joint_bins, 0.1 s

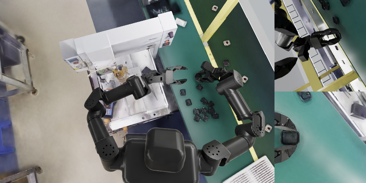R joints -51 -61 50 -97 -18 50 62, 509 -315 38, 19 38 -91, 88 -47 -1, 37. L joints -61 29 -68 -104 -149 -12 23, 465 -179 221, 18 -97 -19, 87 7 48, 60. Camera 139 101 1267, 20 1 -98, 3 -100 -1

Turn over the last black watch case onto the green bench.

128 129 129 130 129 126 127 0 128 128 128 128 128 128 128 163
